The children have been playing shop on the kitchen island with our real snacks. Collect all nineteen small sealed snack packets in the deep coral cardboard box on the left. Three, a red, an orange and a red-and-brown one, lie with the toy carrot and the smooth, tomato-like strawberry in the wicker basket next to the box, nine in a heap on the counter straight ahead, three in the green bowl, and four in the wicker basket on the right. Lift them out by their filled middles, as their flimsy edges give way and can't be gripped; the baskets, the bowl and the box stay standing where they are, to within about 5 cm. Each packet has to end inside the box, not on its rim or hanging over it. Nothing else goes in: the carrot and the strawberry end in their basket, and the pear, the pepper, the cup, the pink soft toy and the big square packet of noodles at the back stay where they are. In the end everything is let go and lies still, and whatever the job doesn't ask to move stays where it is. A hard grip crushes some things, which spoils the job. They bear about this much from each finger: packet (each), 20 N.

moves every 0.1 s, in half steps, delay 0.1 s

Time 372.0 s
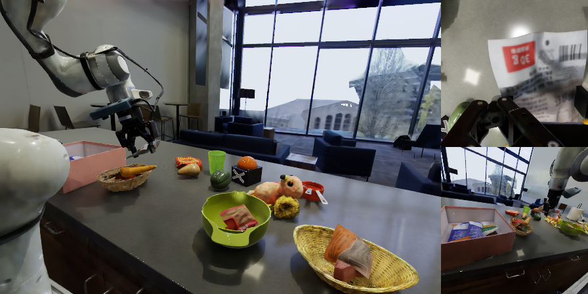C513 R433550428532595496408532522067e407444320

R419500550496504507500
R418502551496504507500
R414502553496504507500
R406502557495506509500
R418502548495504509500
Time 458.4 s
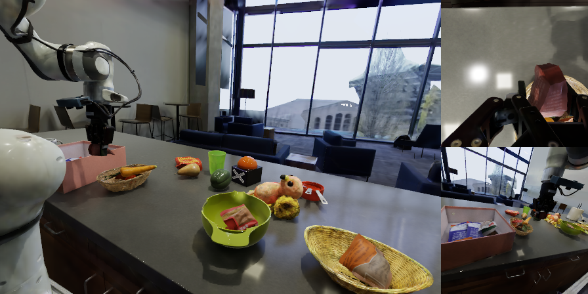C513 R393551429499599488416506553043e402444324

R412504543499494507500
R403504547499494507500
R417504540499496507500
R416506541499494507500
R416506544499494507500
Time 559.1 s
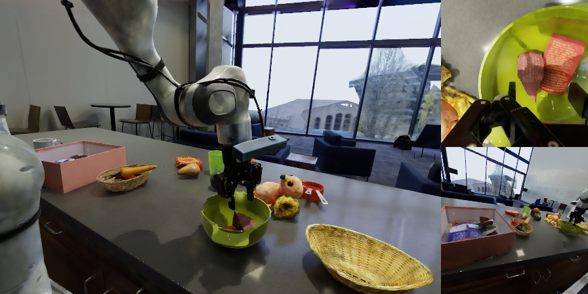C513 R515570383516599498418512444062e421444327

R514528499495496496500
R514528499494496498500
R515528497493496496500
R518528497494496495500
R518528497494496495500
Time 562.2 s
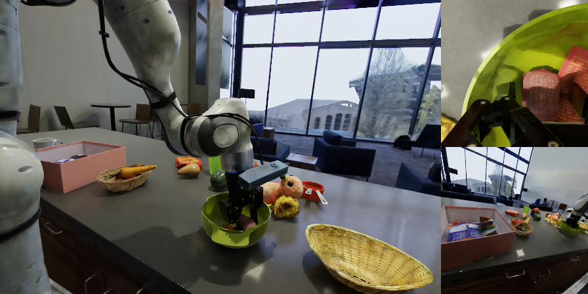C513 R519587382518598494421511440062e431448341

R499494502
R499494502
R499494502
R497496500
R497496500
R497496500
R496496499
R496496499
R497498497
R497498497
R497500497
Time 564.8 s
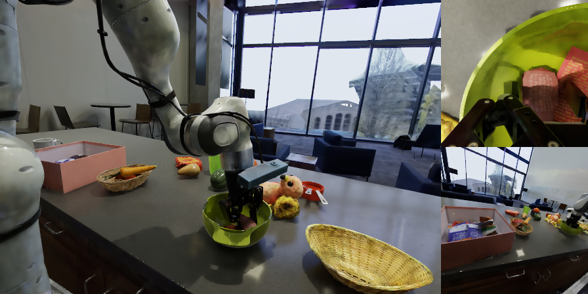C513 R519586382519598494421512440057e430448340

R502500501500500500494
R502500501500500500494
R502500501500500500495
hold
hold
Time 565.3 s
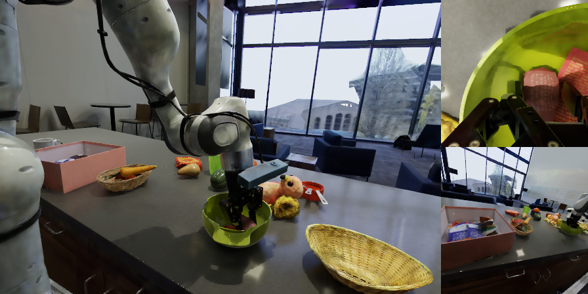C513 R519586382519598494421512440050e430448340

hold
R502500501500500500506
R502500501500500500506
R502500501500500500505
hold
R502500501500500500493
R502500501500500500493
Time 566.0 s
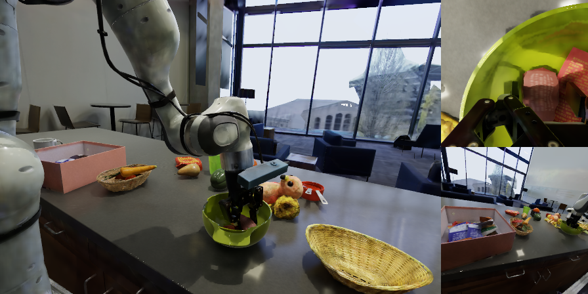C513 R519586382519598494421512440055e430448340

R502500501500500500494
hold
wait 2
R502500501500500500506
R502500501500500500506
R502500501500500500505
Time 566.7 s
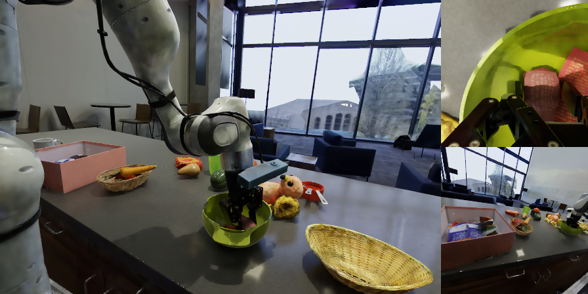C513 R519586382519598494421512440056e430448340

hold
R502500501500500500493
R502500501500500500493
R500502500500500500495
hold
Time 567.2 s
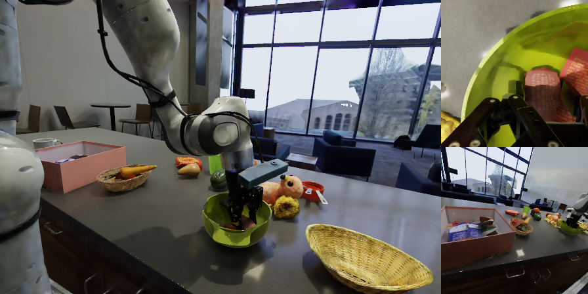C513 R519586382519598494421512440049e430448340

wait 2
R500502500500500500506
R500502500500500500506
R500502500500500500505
hold
R500502500500500500493
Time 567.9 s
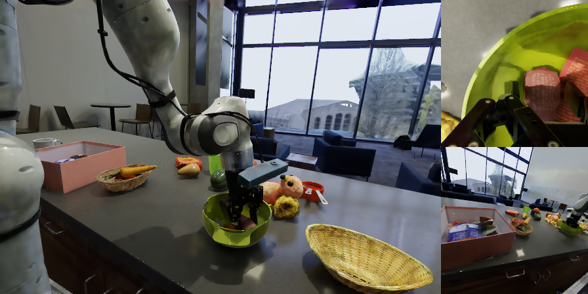C513 R519586382519598494421512440055e430448340

R500502500500500500493
R500500500500500500495
hold
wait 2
R500500500500500500506
R500500500500500500506
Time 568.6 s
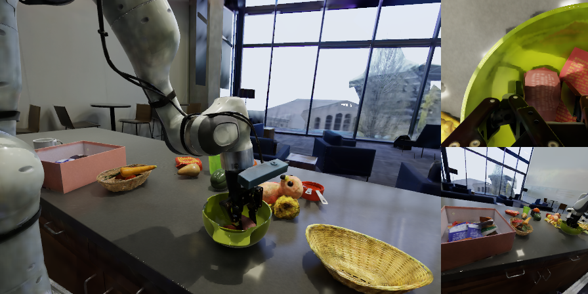C513 R519586382519598494421512440050e430448340

R500500500500500500505
hold
R500500500500500500493
R500500500500500500493
R500500500500500500494
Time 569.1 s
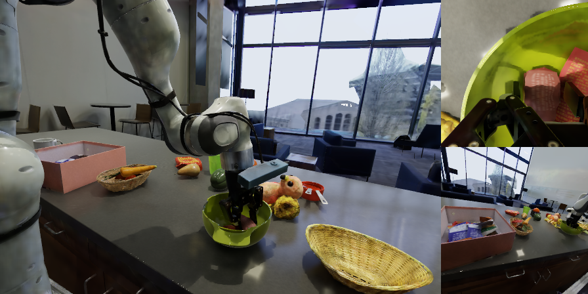C513 R519586382519598494421512440048e430448340

hold
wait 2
R500500500500500500506
R500500500500500500506
R500500500500500500505
hold
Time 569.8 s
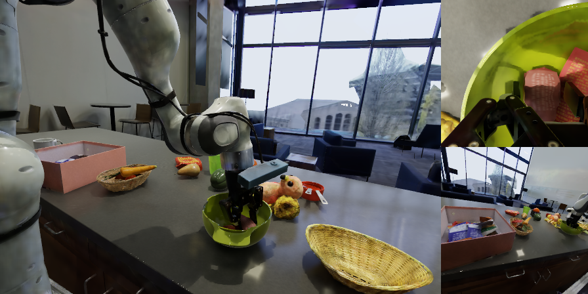C513 R519586382519598494421512440054e430448340

R500500500500500500493
R500500500500500500493
R500500500500500500494
hold
hold
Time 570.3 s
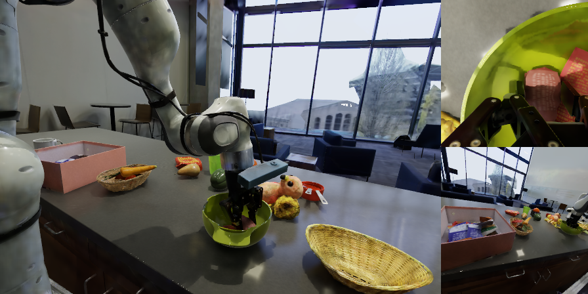C513 R519586382519598494421512440047e430448340

hold
R500500500500500500506
R500500500500500500506
R500500500500500500505
hold
R500500500500500500493
R500500500500500500493
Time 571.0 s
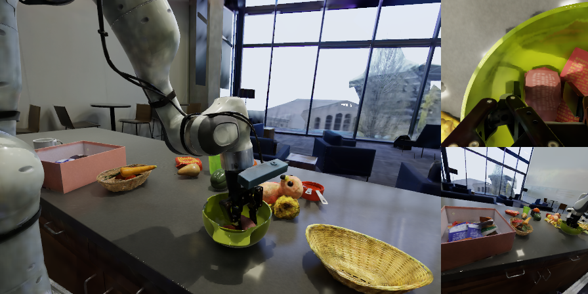C513 R519586382519598494421512440052e430448340

R500500500500500500495
hold
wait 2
R500500500500500500506
R500500500500500500506
R500500500500500500505
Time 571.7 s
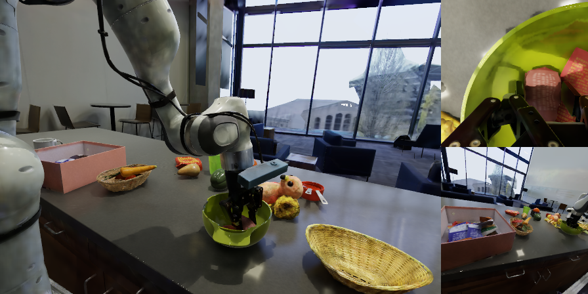C513 R519586382519598494421512440053e430448340

hold
R500500500500500500493
R500500500500500500493
R500500500500500500494
hold
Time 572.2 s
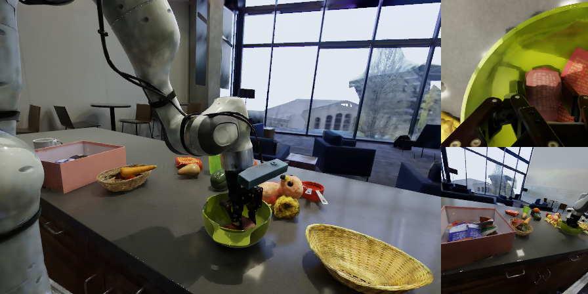C513 R519586382519598494421512440045e430448340

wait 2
R500500500500500500506
R500500500500500500506
R500500500500500500505
hold
R500500500500500500493
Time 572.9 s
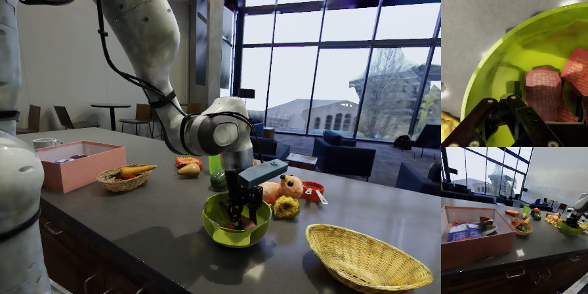C513 R519586382519598494421512440052e430448340

R500500500500500500493
R500500500500500500495
hold
hold
hold
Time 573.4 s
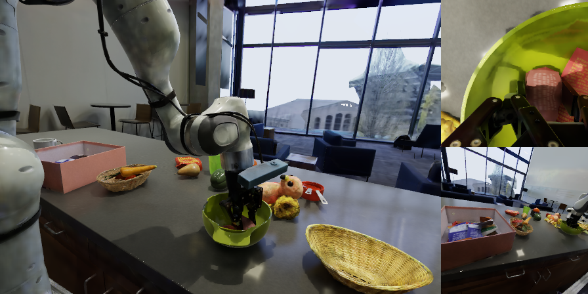C513 R519586382519598494421512440045e430448340

R500500500500500500506
R500500500500500500506
R500500500500500500505
hold
R500500500500500500493
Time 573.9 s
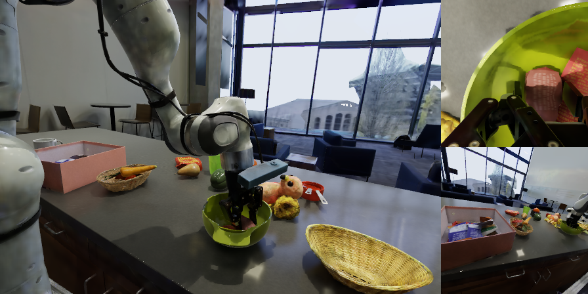C513 R519586382519598494421512440051e430448340

R500500500500500500493
R500500500500500500494
hold
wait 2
R500500500500500500506
R500500500500500500506
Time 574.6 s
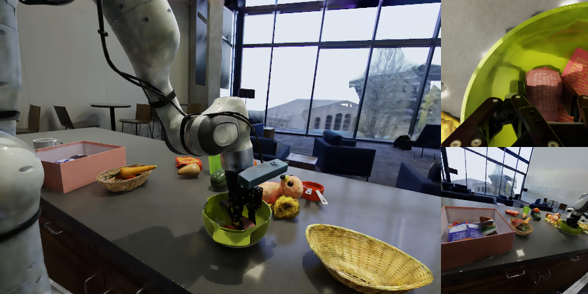C513 R519586382519598494421512440045e430448340

R500500500500500500505
hold
R500500500500500500493
R500500500500500500493
R500500500500500500495
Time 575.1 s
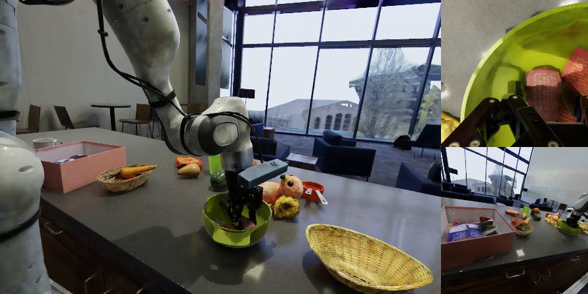C513 R519586382519598494421512440043e430448340

hold
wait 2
R500500500500500500506
R500500500500500500506
R500500500500500500505
hold
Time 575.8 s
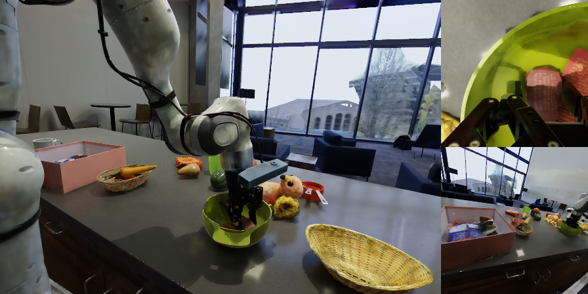C513 R519586382519598494421512440050e430448340

R500500500500500500493
R500500500500500500493
R500500500500500500494
hold
hold
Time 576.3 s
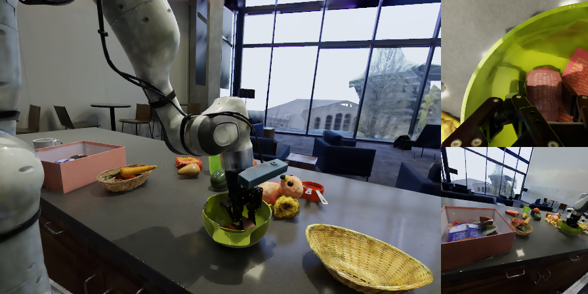C513 R519586382519598494421512440043e430448340

hold
R500500500500500500506
R500500500500500500506
R500500500500500500505
hold
R500500500500500500493
R500500500500500500493
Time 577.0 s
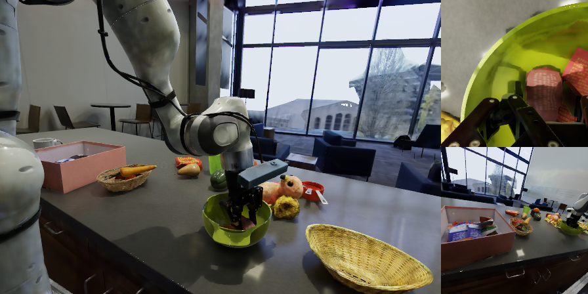C513 R519586382519598494421512440048e430448340

R500500500500500500495
hold
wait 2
R500500500500500500506
R500500500500500500506
R500500500500500500505
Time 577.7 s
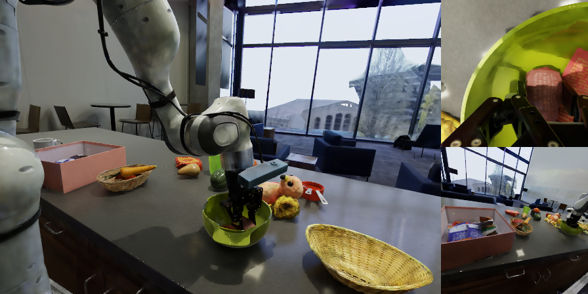C513 R519586382519598494421512440049e430448340

hold
R500500500500500500493
R500500500500500500493
R500500500500500500495
hold
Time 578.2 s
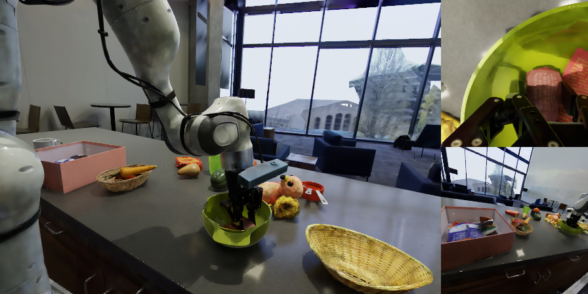C513 R519586382519598494421512440042e430448340

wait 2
R500500500500500500506
R500500500500500500506
R500500500500500500505
hold
R500500500500500500493
